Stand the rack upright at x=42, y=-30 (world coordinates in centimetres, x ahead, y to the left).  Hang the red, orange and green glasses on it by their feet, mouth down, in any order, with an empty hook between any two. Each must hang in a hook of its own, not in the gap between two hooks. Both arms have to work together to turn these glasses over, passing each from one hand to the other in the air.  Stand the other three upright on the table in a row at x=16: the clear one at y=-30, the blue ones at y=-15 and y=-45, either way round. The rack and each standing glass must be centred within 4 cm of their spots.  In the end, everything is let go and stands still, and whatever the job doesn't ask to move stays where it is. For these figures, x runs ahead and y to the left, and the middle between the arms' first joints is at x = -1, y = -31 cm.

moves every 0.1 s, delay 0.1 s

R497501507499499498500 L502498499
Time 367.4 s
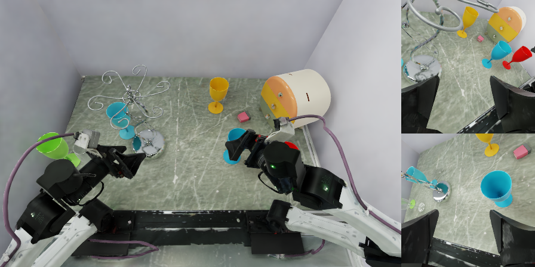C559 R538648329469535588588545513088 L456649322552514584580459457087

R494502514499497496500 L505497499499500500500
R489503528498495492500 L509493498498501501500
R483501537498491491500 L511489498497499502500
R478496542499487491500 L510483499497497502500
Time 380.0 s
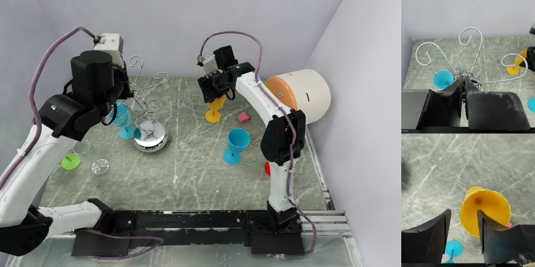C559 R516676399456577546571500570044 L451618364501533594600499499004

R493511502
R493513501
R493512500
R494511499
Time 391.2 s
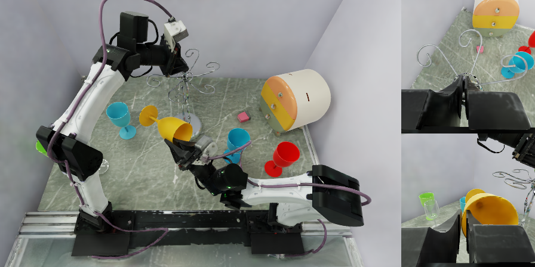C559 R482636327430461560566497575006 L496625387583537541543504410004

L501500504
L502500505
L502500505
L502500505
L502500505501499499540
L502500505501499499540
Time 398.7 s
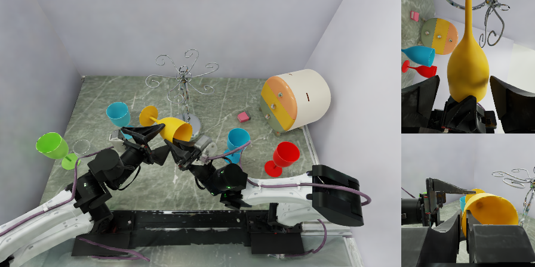C559 R482637327430461560566497575006 L482645333554506584478405521087

L511489505504504497500
L511491505503504498500
L509489502503504498500
L507488501503503498500
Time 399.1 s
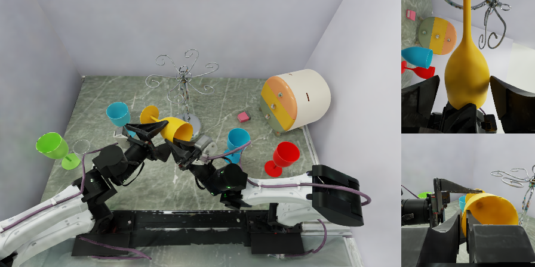C559 R483637328431462561567497574006 L484645336555504584477405520087

L508489502503503498500
R499499499 L508489503503503498500
L508489503503503498500
R499499499 L506489501502503499500
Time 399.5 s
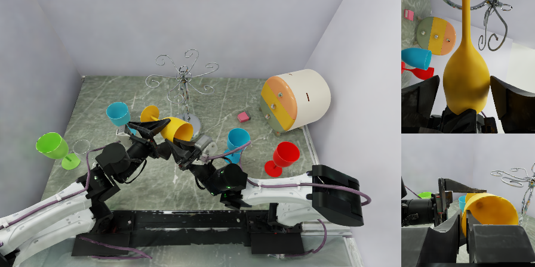C559 R483637328431462561567497574006 L486645338555504583476405520087

R499499498 L505489498502503499500
R499498499 L504489497502503499500
L504492496502503499500
L504492496502503499500
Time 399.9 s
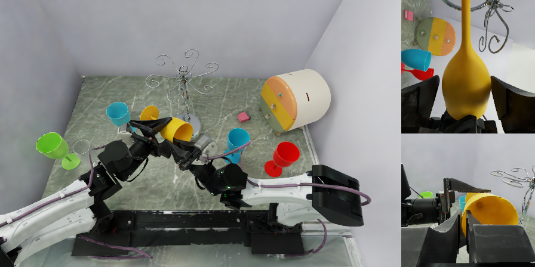C559 R482637328430462561567497574006 L486645339555504583476405520087

L504492496502503499500
L503492496502503499500
L502493497
L501495498
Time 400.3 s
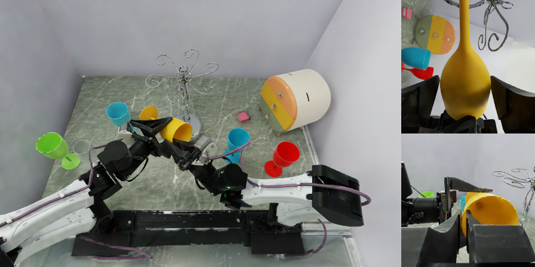C559 R482637327430462560566497575006 L487644338557503582477405520087

L500497499
L499497500
L499497500
L499497500
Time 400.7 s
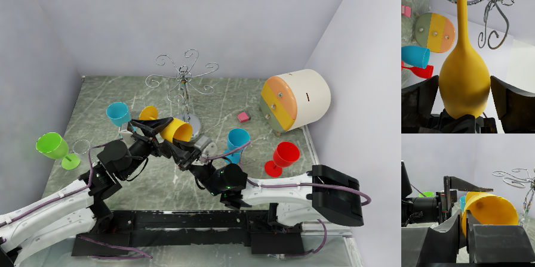C559 R482637327430462560566497575006 L488644338558503582477405520087

L499498500
hold
hold
hold
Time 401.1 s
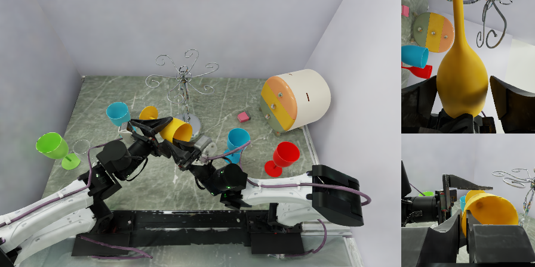C559 R482637327430462560566497575006 L487643338558502582476405519087

hold
L500501501500499501460
L500501501500499501460
L500500501500499500460
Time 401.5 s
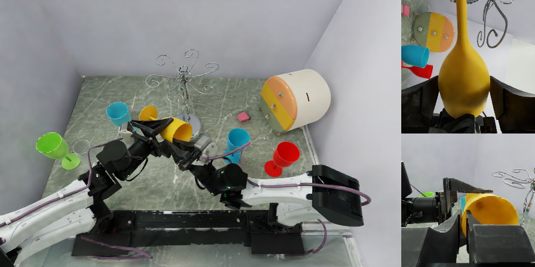C559 R482637327430461560566497575006 L488643338558502581477405519080

L499500501500499500460
L499500501500499500460
R500501500500500500523
R500500500500500500523
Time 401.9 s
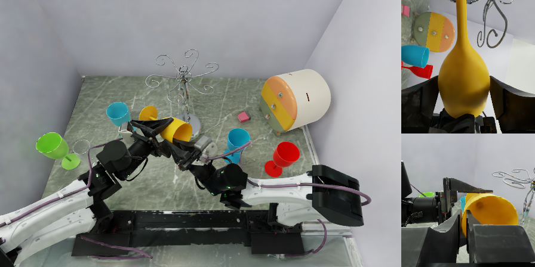C559 R482637327430461560566497575006 L488643338558502581477405519081

R500500500500500500521
hold
hold
hold
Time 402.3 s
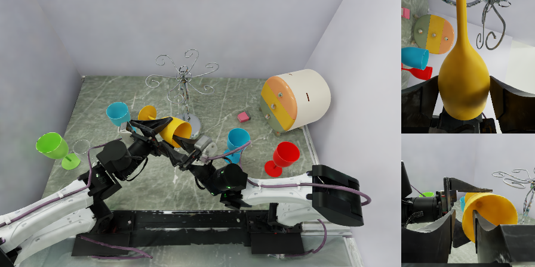C559 R482637327430461560566497575028 L487643338556502583476405519081

hold
R503499497 L500500500
R507498495 L499501501
R515495488 L496502504
R523493483499500499500 L493503506501501501490
R527499485498501495500 L486506511504501505490
R527508491496501491500 L483508512508502509490
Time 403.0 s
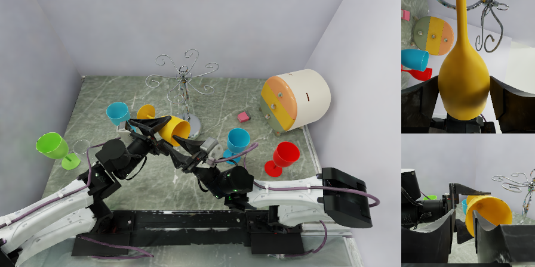C559 R486632323431458559565499576028 L485643340555502583476404518081

R521522502493502485500 L480511513512504514490
R515535508491501480500 L480514511515506519490
R512543513489500478500 L482518509517507522490
R511544515487500477500 L484521508518508524490
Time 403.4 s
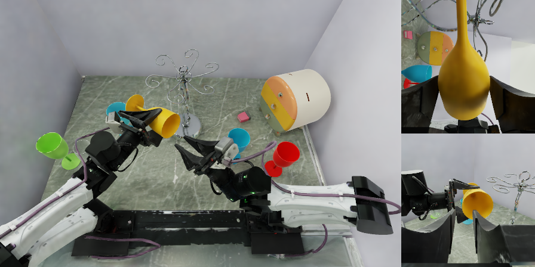C559 R493629322429464560565498576028 L476642347553498585486401506081

R513540515486499478500 L486522507518510525490
R513534511486497480500 L486520508518510525490
R514529510486496481516 L487518509519511525490
R515529509485496481516 L489515509519512524490
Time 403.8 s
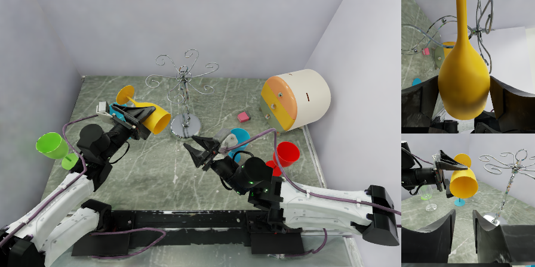C559 R499638327426484565567493574030 L469646353555497583509401490081

R515530507484496480511 L490511511520513524490
R516530506483496480500 L489505512522513524490
R518530505483496480500 L489498514524513523490
R520529505483496481500 L488496515525513523490
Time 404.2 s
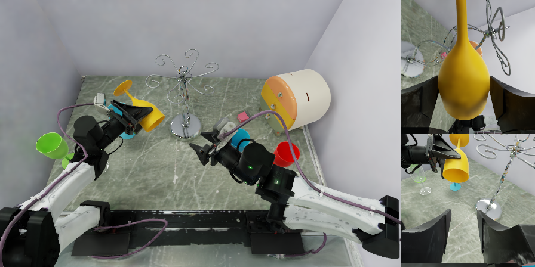C559 R504642331424504565565491576043 L463652360561499579529407476081

R521529504483496481500 L489498516524513523490
R521528503482496482500 L489500517523513523490
R521529503482496481500 L489501518523513523490
R521529502482496481500 L490501519523513523490
